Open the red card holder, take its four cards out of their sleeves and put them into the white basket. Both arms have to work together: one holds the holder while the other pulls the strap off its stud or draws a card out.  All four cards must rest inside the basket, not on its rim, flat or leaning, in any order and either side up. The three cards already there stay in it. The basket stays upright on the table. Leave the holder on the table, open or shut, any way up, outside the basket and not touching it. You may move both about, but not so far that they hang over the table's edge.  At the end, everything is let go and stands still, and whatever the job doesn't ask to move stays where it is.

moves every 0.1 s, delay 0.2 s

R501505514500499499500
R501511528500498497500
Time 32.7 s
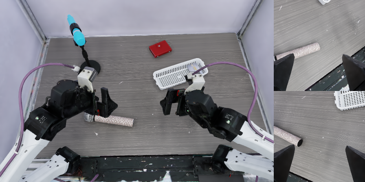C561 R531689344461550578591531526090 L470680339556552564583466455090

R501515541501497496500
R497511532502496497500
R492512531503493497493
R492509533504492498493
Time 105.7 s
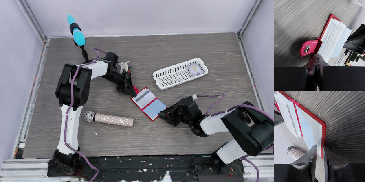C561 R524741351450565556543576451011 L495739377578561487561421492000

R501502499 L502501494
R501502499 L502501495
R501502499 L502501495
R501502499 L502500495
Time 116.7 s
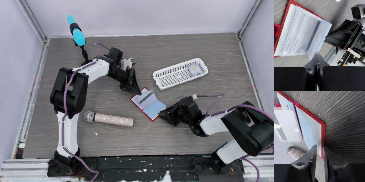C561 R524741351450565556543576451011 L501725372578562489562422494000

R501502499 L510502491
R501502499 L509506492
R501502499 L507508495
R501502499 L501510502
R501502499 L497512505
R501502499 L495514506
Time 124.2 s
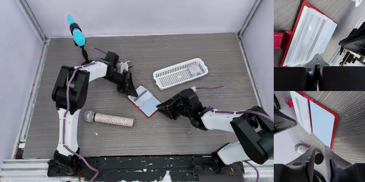C561 R522732356447564555544577453016 L497734374579561489561421496000

R502502500
R502502500
R501502499
R501502499 L500502499
R493503506 L495503503
R484504513500499500500 L491504507
R477505519 L487506510
R474506519 L484509509
R479502513 L485514504
R482502512502500502500 L490519497496501502500
R486504511 L494521493495501502500
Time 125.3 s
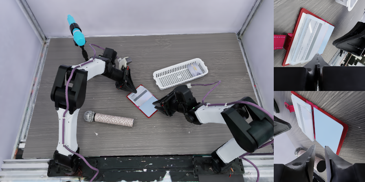C561 R517734361447566554545575452016 L495731378579561492560420493000

R486507511 L497521492495502501500
R487507510 L497521492496502501500
R488503508 L497521492496501501500
R489502506 L497523492496501501500
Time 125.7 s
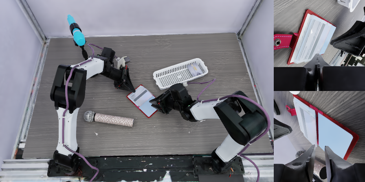C561 R514736364448565555545576452016 L494732379579561492560421493000

R490503505 L497525492496501501500
R492504503 L497525492495501501500
R492505502 L497525490495501502500
R492505502 L496524490495501502500
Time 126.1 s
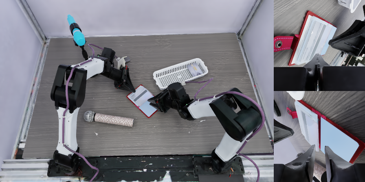C561 R512737366447565555544576453016 L494732379579561493560421492000

R492503502 L496521490495501501500
R493502502 L496521490495501501500
R494501501 L496521490495501501500
R494500500 L497519490495501501500
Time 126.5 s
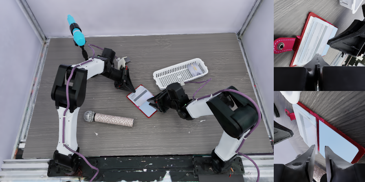C561 R511738367448565555545576453016 L494733379579561492560421493000

R495501500 L497513493497501501500
R495501500 L499504498
R496501500
R497500500 L499501500
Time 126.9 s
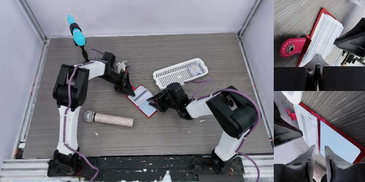C561 R511738367447564555544577453016 L493738377579561489561421496000

R498499500 L499502500
L499502500
hold
hold
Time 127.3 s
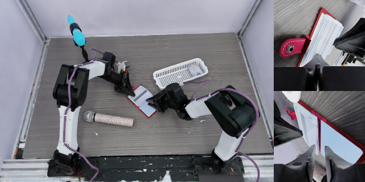C561 R510738367446564555544577454016 L493738377579561489560420495000

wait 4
R499501501 L498503500
R498501503 L498504500
R496501504 L497506500
R496501505 L496507500
R496501504 L497507500
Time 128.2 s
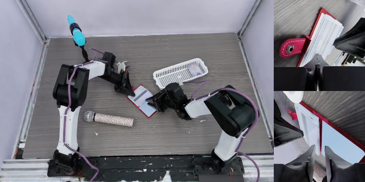C561 R509738368446563556543577454016 L493738377579560489560420495000

R496501503 L497507500
R498502502 L497507500
R499502500 L497507500
R501503499499500499483 L497507500
